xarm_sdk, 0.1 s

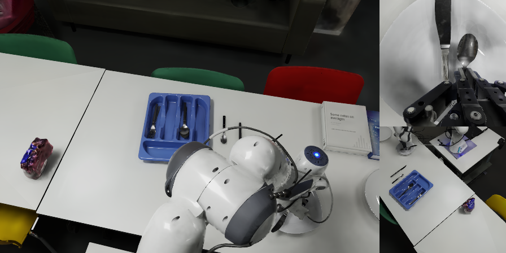R 452 -360 41, -3 -1 -100, 49 87 -2, 8. Camera 12 -95 1110, 53 12 -84, 22 -98 0
arm.set_servo_cartesian([452.0, -360.4, 40.5, -178.6, -0.9, 150.8])
arm.set_gripper_position(75)

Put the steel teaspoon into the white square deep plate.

arm.set_servo_cartesian([458.4, -361.1, 32.0, -179.9, -0.2, 150.4])
arm.set_gripper_position(2)
